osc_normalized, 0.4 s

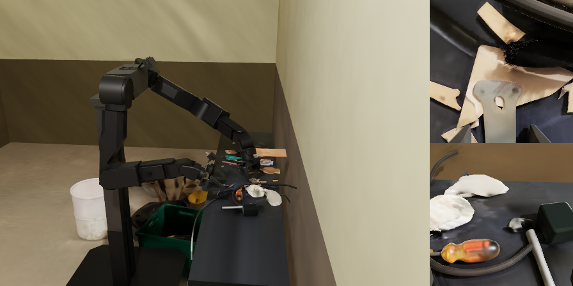R 441 -241 90, 93 -2 -38, -1 -100 3, 99. L 564 -30 17, 23 -27 -93, -88 -46 -9, 41. Camera 539 -1710 803, -8 94 -34, 100 9 0

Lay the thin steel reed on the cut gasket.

[0.000, 0.000, 0.000, 0.000, 0.000, 0.000, -0.98, -0.002, 0.003, -0.033, 0.000, 0.000, 0.000, 0.20]
